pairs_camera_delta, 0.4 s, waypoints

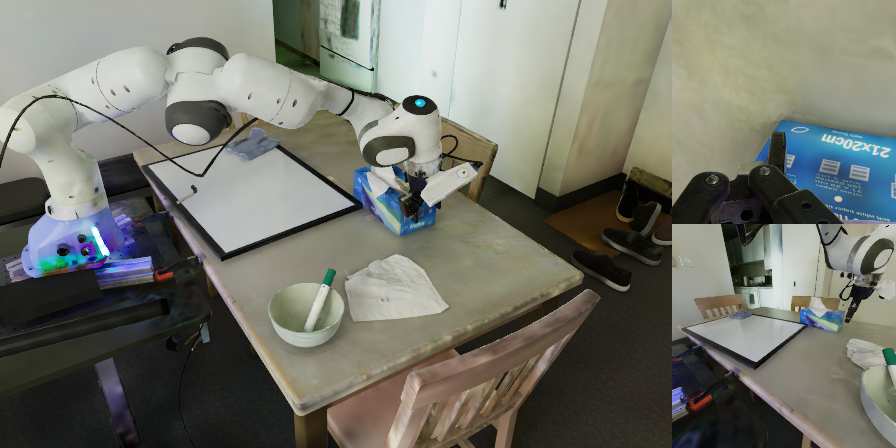R 228 -28 1405, 17 64 75, -83 50 -24, 69. Camera 822, 0 -84 -55

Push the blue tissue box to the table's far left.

position x=-20 y=-7 z=+31 rotation rx=-0.9 ry=+0.7 rz=+0.3 grip=+1
